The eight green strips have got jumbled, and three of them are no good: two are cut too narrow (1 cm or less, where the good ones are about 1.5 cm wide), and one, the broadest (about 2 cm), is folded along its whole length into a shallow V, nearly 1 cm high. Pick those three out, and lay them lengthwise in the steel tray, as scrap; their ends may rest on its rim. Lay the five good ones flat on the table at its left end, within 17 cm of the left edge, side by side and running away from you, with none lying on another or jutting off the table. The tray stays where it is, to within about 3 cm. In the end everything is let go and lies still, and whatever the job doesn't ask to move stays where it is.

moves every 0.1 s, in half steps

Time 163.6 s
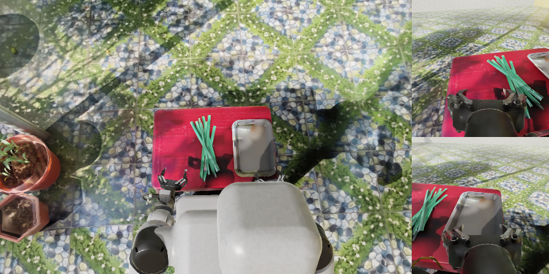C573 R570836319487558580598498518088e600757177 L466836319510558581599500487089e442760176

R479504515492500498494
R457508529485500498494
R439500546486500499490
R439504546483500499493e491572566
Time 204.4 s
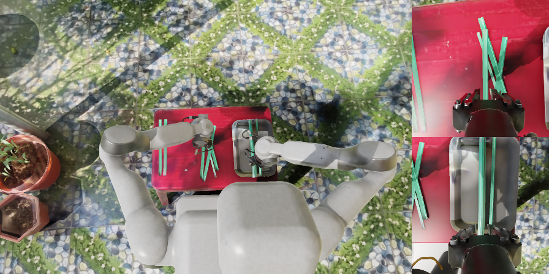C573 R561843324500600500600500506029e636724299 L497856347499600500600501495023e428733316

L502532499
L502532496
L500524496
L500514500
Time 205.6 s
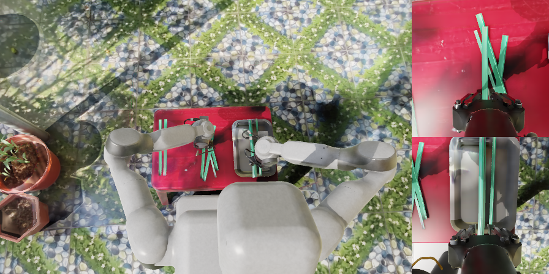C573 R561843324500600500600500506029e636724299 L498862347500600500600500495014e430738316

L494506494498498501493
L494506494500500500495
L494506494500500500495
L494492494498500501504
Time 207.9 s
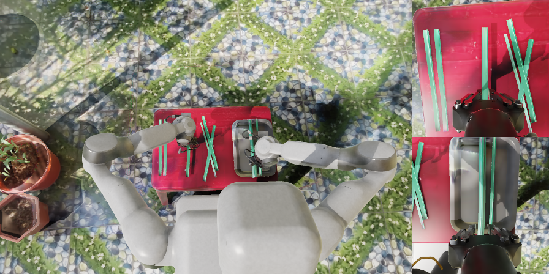C573 R561843324500600500600500506028e636724299 L478855348500600500600500498014e414731308

L430504508
L427504507500496500500
L430504508
L452502506
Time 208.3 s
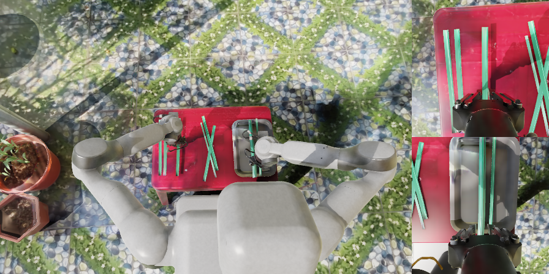C573 R561843324500600500600500506028e636724299 L465855349500600500600500500014e408729303

L463504504499496503500
L465506505e496482500
L458508504e494478501
L461506505
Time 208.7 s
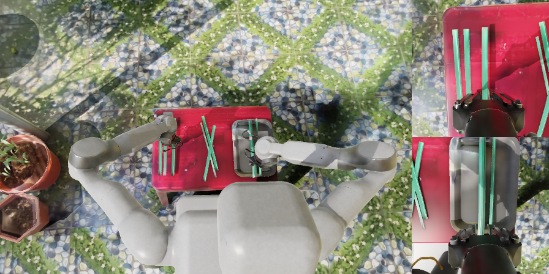C573 R561843324500600500600500506028e636724299 L460856350500600499600500501014e407726303

L476504503
L486508504
L490512503
L488516500e510488513
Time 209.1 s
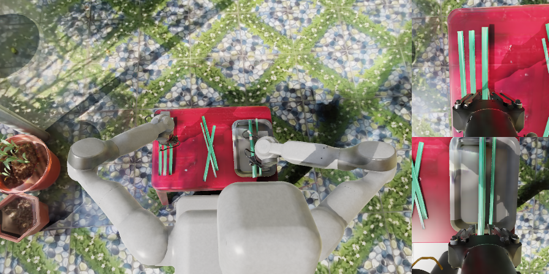C573 R561843324500600500600500506028e636724299 L457858350500600500600500502014e407726302

L488518496500498500500e512484516
L485514502
L486512504
L494508501499500503514
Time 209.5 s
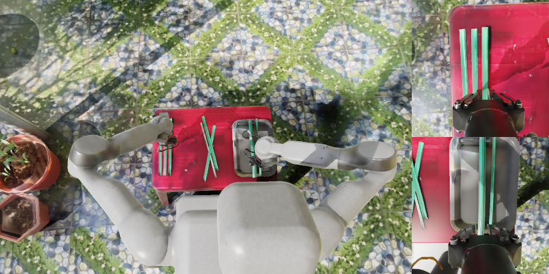C573 R561843324500600500600500506028e636724299 L455860351500600500600500503014e408724304

L496508498498500501511
L498506497500500500508e509490511
L496504498e508488509
hold
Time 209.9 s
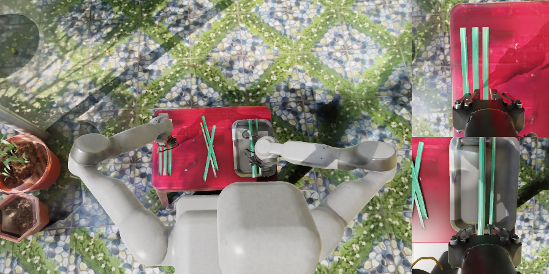C573 R561843324500600500600500506028e636724299 L455861350500600500600500503023e409723305

hold
hold
hold
hold
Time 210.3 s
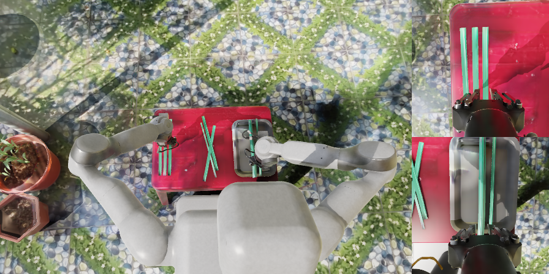C573 R561843324500600500600500506028e636724299 L455861350499600500600501503023e409723305

hold
hold
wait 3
L509476504
L516454507
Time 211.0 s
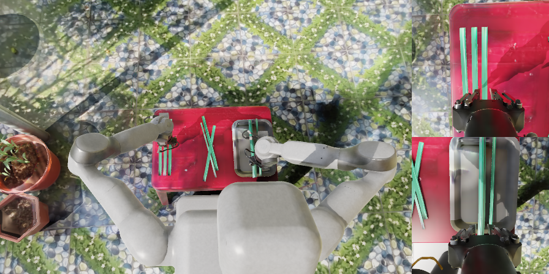C573 R561843324500600500600500506028e636724299 L456858350499600500600501503023e410722306

L537460519500494500500
L555478525500490500500
L568494527500492500500
L564500529502492499500
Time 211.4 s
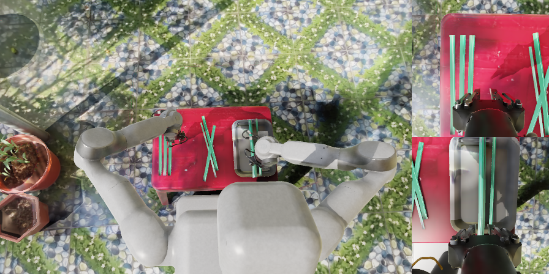C573 R561843324500600500600500506028e636724299 L465854354499600499600501508023e413721310

L563504527500492500500
L562504525500492500500
L563504527501492502500e537544515
L561506526501490502500e533554508
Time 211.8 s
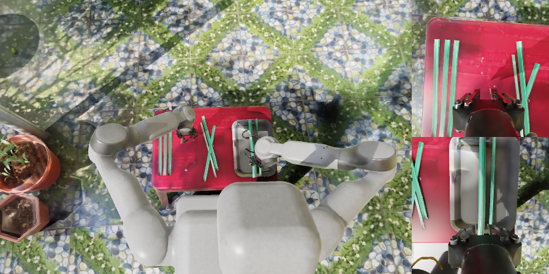C573 R561843324500600500600500506028e636724299 L480854360498600500599502514023e423726315

L568506524499490498500
L567504525499490498500
L537502519502494499500e522538501
L530504515500494500500e516546492
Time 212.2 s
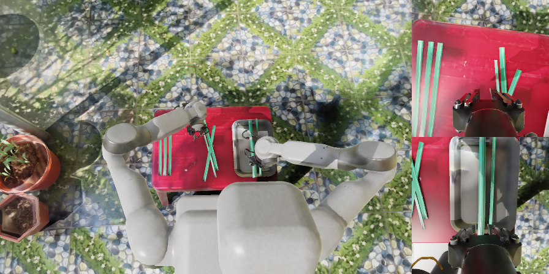C573 R561843324500600500600500506028e636724299 L490855364499600500598501519023e430733317

L534508510497492499500
L544504515
L522502510
L514504508500496500500e507536489
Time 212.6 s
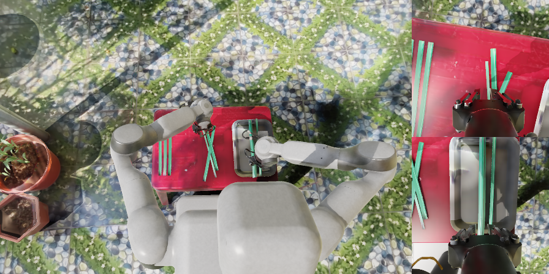C573 R561843324500600500600500506028e636724299 L497855366499600500598501521023e435738318

L516504507e508544486
L525504503499494498500
L518502506
L512502504
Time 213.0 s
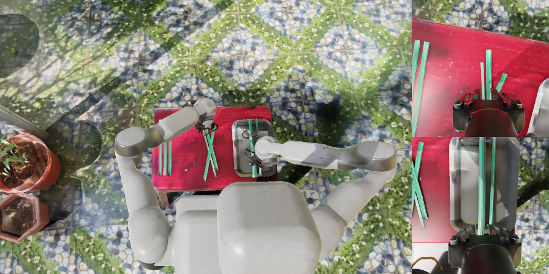C573 R561843324500600500600500506028e636724299 L501855368499600500597501523023e437743317

L509504504e509526492
L512504504500496500500e510530489
L514504501
L507502500
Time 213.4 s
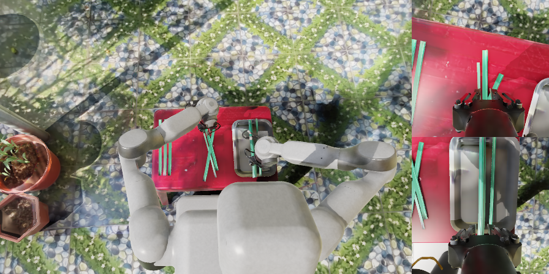C573 R561843324500600500600500506028e636724299 L503855368499600500597500525023e439746316

L498502501
L496504500
L497504499
L497502499
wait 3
L500516500
L502528499500502500500
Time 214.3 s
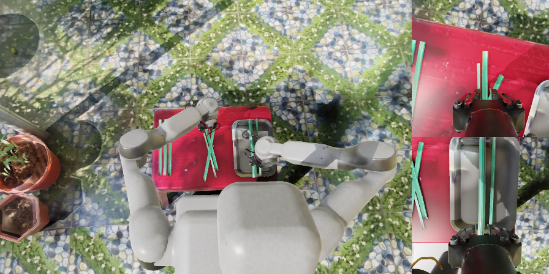C573 R561843324500600500600500506028e636724299 L503856369499600500597501525023e440747316

L502528496
L500522496
L499514498e505518492
L501512497e505518492
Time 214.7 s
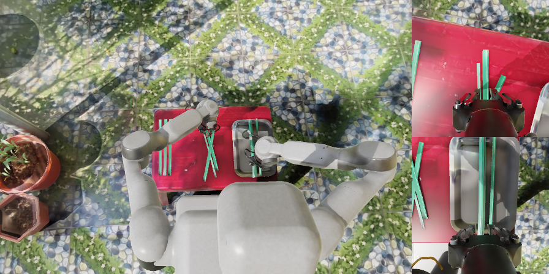C573 R561843324500600500600500506028e636724299 L503861368499600500597501524023e441750315

L505510497
L504508500
L503506501500500500494
L502504499500500500494
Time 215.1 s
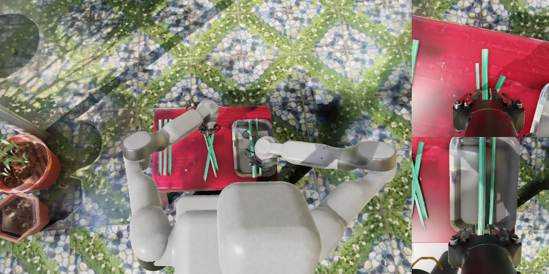C573 R561843324500600500600500506028e636724299 L503862369499600500597501524021e442751315

L501504497500500500488
L498504497500500500490
L498502497500500500491
L498502497498500501493
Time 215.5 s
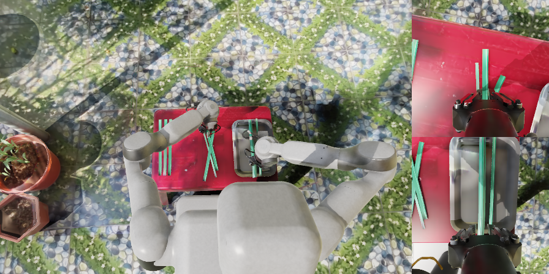C573 R561843324500600500600500506028e636724299 L503862368499600500597501524013e442751315

L499502498498500501495
L499502498500500500495
L499484498500500500504
L499468498
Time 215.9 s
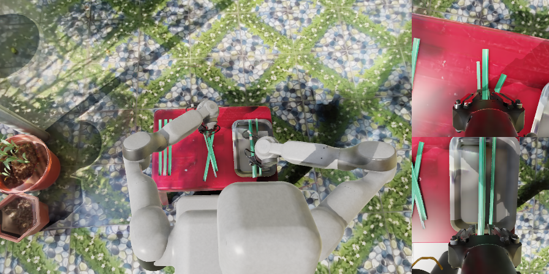C573 R561843324500600500600500506028e636724299 L503861367499600499597502524013e441750315

L502444503
L505428509
L506450510
L506476510
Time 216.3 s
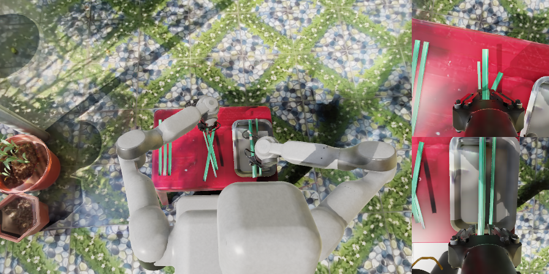C573 R561843324500600500600500506028e636724299 L503852368499600499597501524013e438747315

L502494503
L502494503e498506497
L502494503
L503498501
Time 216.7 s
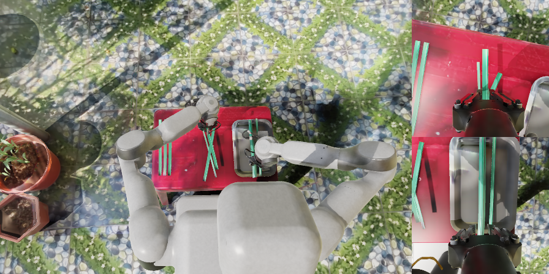C573 R561843324500600500600500506028e636724299 L503851368499600500597501524013e437747315

hold
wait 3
L475500497500504500500
L447500494500508500500
L429504494500508500500
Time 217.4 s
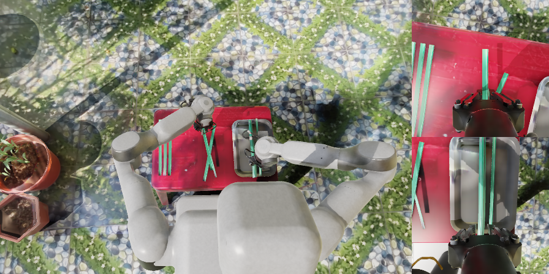C573 R561843324500600500600500506028e636724299 L497851367499600500598501521013e433747313

L430504493500508500500
L432504492500510500500
L431502490500510500500
L429502491500508500500
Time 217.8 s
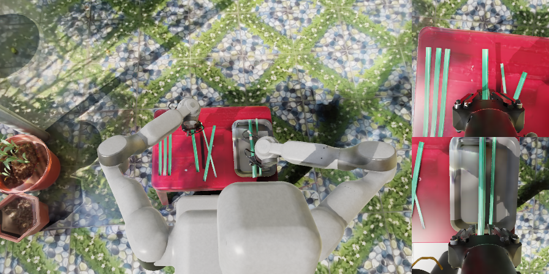C573 R561843324500600500600500506028e636724299 L484852366500600500599500515013e424745309

L429502494500508500500
L430504493501510502500
L433504494501508502500e465466489
L459502494e479464501
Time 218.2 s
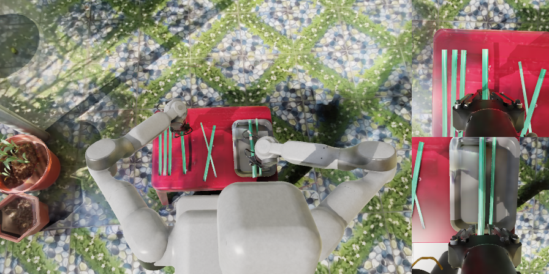C573 R561843324500600500600500506028e636724299 L471853364500600500600500509013e416741305

L462504500499506503500
L468510498500508500500
L461516498
L468514498500502500500e493476504
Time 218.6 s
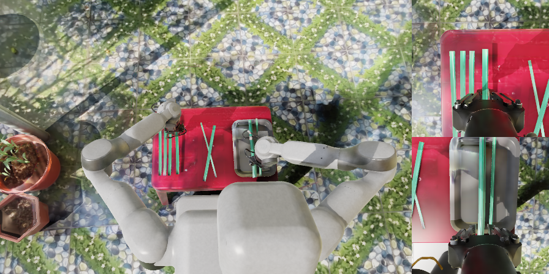C573 R561843324500600500600500506028e636724299 L464855364500600500600500505013e413738304

L482516497e504474514
L486514504
L493516504
L498516504
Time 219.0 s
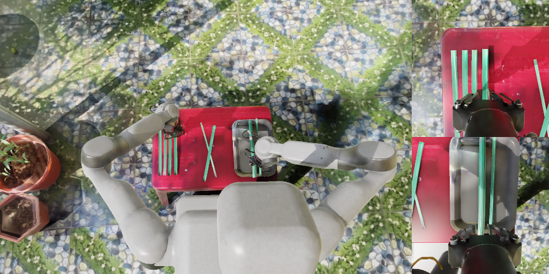C573 R561843324500600500600500506028e636724299 L462858364500600500600500504013e413735306

L496516500e513482518
L497516499e515476521
L491508505
L494504506501500502514
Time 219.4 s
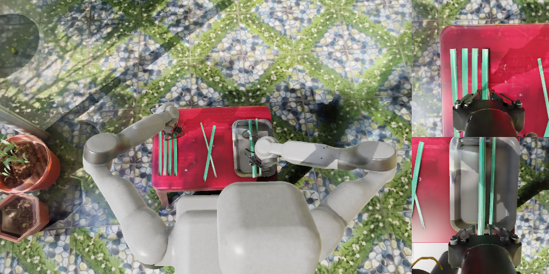C573 R561843324500600500600500506028e636724299 L461861363500600500600500504014e415732308

L498502504501500502512
L502500503501500502509e510484513
Le510482513
L499496505
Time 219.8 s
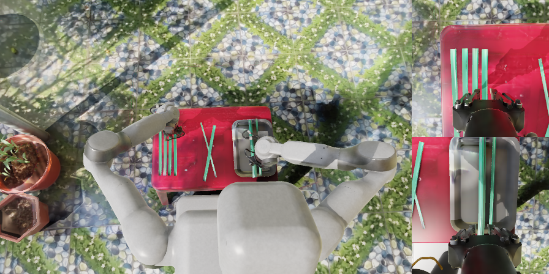C573 R561843324500600500600500506028e636724299 L461861363499600500600501504024e416731309

L499498503
hold
hold
hold
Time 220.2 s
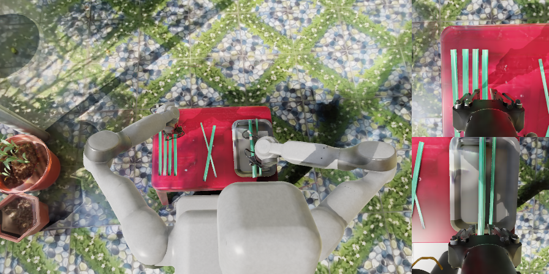C573 R561843324500600500600500506028e636724299 L461861364499600500600501504024e416731309

hold
hold
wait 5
L507478500
L513454499
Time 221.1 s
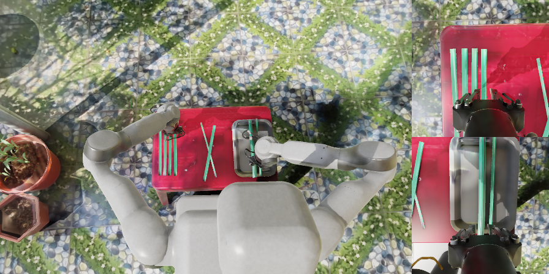C573 R561843324500600500600500506028e636724299 L462858363499600500600501504024e416730310

L535460500500504500500
L555478497502508499500
L566494490499510498500e532490525
L566498490499510498500e537492527
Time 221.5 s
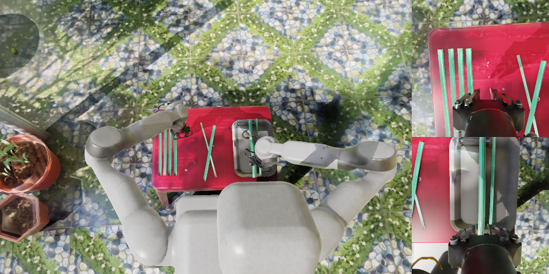C573 R561843324500600500600500506028e636724299 L471854362500600499600500500024e419727312

L562502495501510502500
L562504490501510502500
L564504489500510500500
L564506487498508501500
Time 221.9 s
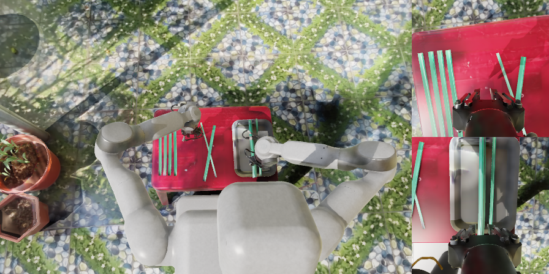C573 R561843324500600500600500506028e636724299 L485855361499600500600501493024e427728317

L565506488500508500500
L565506491500508500500
L534504494
L533502496500504500500
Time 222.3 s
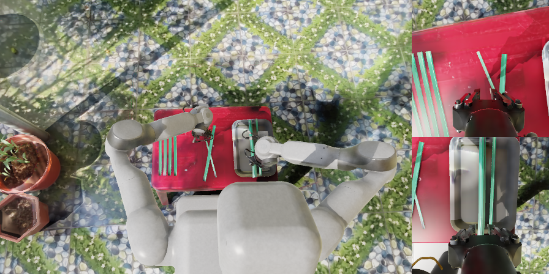C573 R561843324500600500600500506028e636724299 L496855359499600500599501488024e434730320

L533504496500504500500
L542504493
L521504496500502500500
L516502500
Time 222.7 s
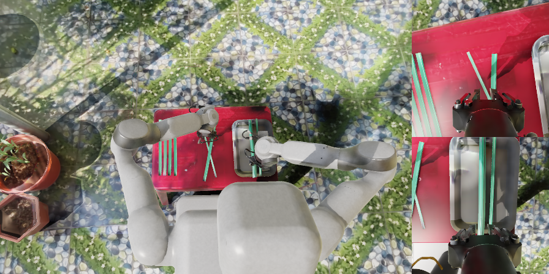C573 R561843324500600500600500506028e636724299 L502855358499600500599501485024e438731321

L516504500500502500500
L521504496
L515502498500502500500
L513502499
